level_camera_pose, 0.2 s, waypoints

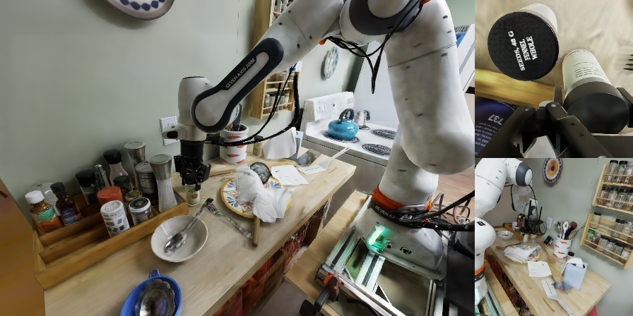R -143 394 538, -7 99 -12, 86 0 -50, 57. Camera 473, 2 46 89, 100 -4 0
R464599384493599488586500450057

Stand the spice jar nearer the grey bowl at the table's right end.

R464599385493599488586500450016
